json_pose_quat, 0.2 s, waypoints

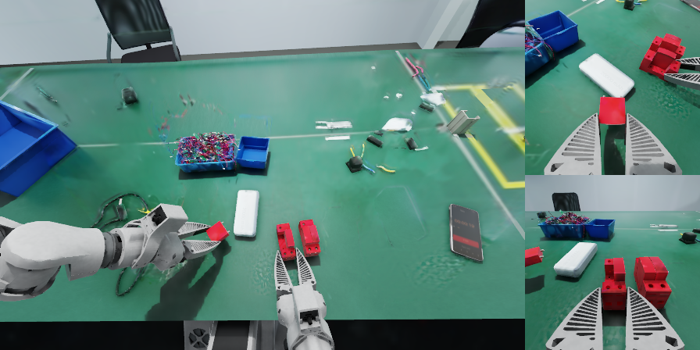R 424 -149 31, 85 15 -50, 18 -98 0, 41. L 458 63 68, 33 -43 -84, -76 -65 3, 45. Camera 305 -114 630, 53 6 -85, 5 -100 -5
{"right": {"position": [0.424, -0.149, 0.031], "rotation": [0.044, -0.862, -0.076, -0.499], "gripper": 0.041}, "left": {"position": [0.458, 0.063, 0.068], "rotation": [0.130, 0.872, -0.400, 0.251], "gripper": 0.045}}

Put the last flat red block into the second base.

{"right": {"position": [0.423, -0.149, 0.030], "rotation": [0.041, -0.863, -0.072, -0.499], "gripper": 0.000}, "left": {"position": [0.460, -0.003, 0.123], "rotation": [0.191, 0.780, -0.522, 0.286], "gripper": 0.034}}
